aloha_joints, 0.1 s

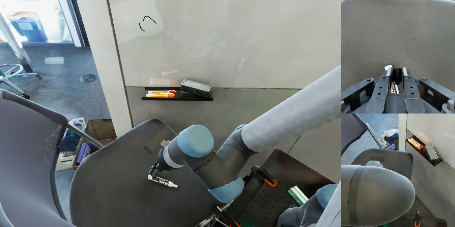R joints -172 -78 142 -183 -89 -3, 442 206 43, 47 9 -88, 21 -98 1, 17. Camera 129 414 648, 55 -48 -68, -65 -76 0
[-2.994, -1.357, 2.477, -3.193, -1.550, -0.058, 0.20]

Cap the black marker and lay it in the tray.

[-3.085, -1.407, 2.606, -3.235, -1.462, -0.230, 0.01]
